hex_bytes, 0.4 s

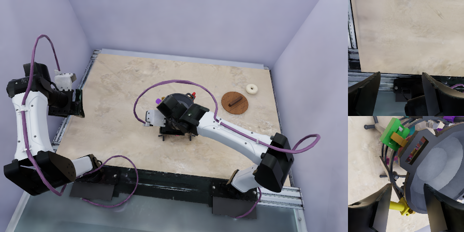R 29 702 344, -25 87 42, 7 -42 91, 49. L -390 656 357, 5 93 36, 100 -4 -1, 66. Camera 864, 2 88 47, 100 -2 0

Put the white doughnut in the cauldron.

8847E66288087ED8126B88008008008008008003CE
